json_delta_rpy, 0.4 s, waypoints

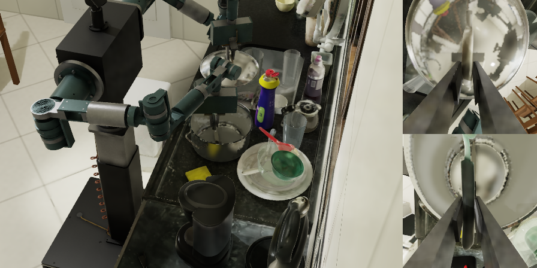R 457 -19 140, -3 8 -100, 95 30 0, 13. L 435 296 206, 0 0 -100, -88 -47 0, 13. Base. Head 0 52. Camera 823 -1440 1510, -20 69 -70, 96 28 0

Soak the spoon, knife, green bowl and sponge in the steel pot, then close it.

{"right": {"position": {"x": -0.3, "y": 0.3, "z": -42.9}, "grip": 0.00}, "left": {"position": {"x": 0.0, "y": -0.1, "z": 0.0}, "grip": 0.00}, "base": {"forward": -0.1, "left": 0.0, "turn_left": 0.0}, "head": {"pan": 0.0, "tilt": -0.1}}
